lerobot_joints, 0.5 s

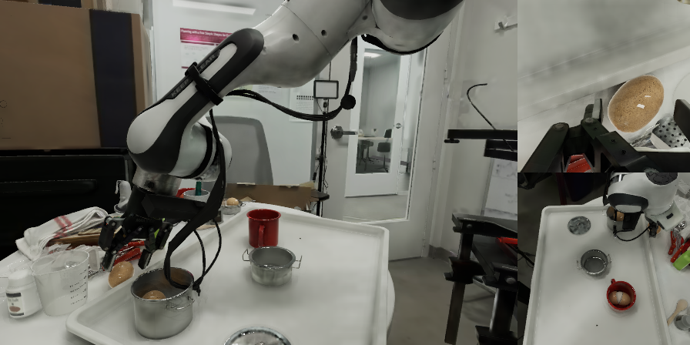R joints 3 76 4 -61 20 152 3, 800 111 40, 26 27 -93, 23 92 33, 69. Camera 350 485 331, 39 -90 -18, -92 -40 1
{"j1.pos": 2.6, "j2.pos": 75.9, "j3.pos": 4.3, "j4.pos": -61.1, "j5.pos": 19.8, "j6.pos": 152.0, "j7.pos": 3.0, "grip.pos": 79}

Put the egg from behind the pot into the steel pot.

{"j1.pos": 3.0, "j2.pos": 79.7, "j3.pos": 4.2, "j4.pos": -55.9, "j5.pos": 19.3, "j6.pos": 151.4, "j7.pos": 2.9, "grip.pos": 79}
